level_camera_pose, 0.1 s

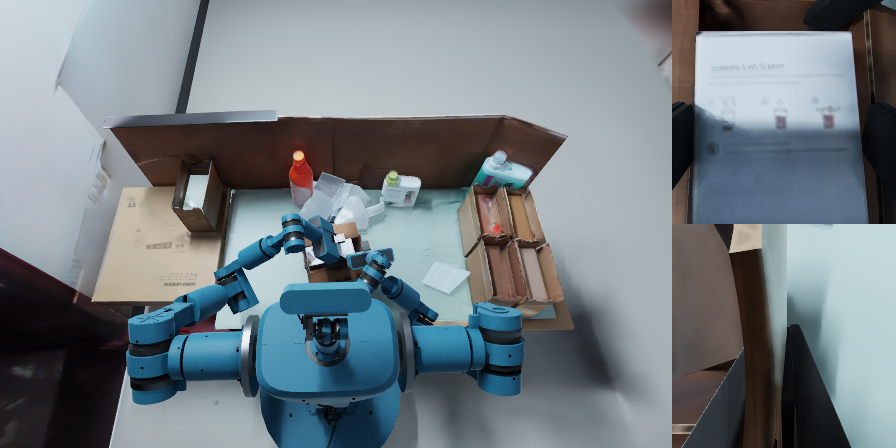R 107 1263 561, -9 89 45, 98 0 21, 3. L 21 1230 574, 49 87 10, 20 0 -98, 72. Camera 1396, 1 88 48, 100 -1 0
R527816390491589545598500521003 L505807393549587510520500402072

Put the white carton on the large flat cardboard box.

R527816390491589545598500521000 L505796395550586511521500402033
